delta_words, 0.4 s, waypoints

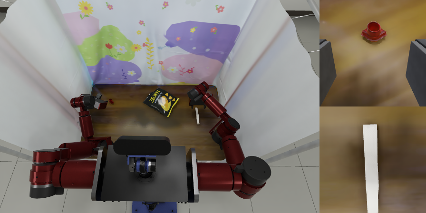R 279 1173 605, 6 100 3, 100 -6 -2, 78. L -400 1125 622, 24 83 50, 90 1 -44, 50. Camera 1257, 0 89 46, 100 0 0

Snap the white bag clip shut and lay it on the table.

R left 1 up 12 near 2 tipaway 0 L right 0 close 1
